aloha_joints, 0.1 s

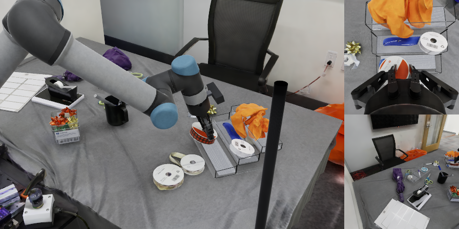R joints -225 -46 85 -148 -88 -5, 646 -452 80, 25 -20 -95, -64 -77 -1, 39. Camera -243 -936 837, 67 48 -56, 58 -81 0
[-3.935, -0.794, 1.477, -2.576, -1.532, -0.093, 0.45]

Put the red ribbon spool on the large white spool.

[-3.937, -0.865, 1.506, -2.537, -1.532, -0.094, 0.00]
